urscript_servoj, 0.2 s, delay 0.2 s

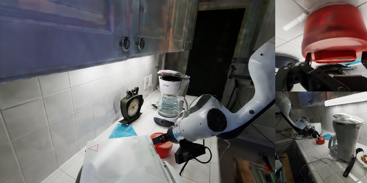R joints 5 0 0 -143 -87 151 123, 547 0 68, 54 -43 -72, 63 77 1, 84. Camera 435 564 523, 38 -86 -34, -91 -41 3
servoj([0.0946, -0.0054, 0.0006, -2.4924, -1.5101, 2.6304, 2.1428])
rq_move(0)

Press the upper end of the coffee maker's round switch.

servoj([0.0477, 0.0112, -0.0477, -2.3203, -0.9685, 2.4383, 1.8890])
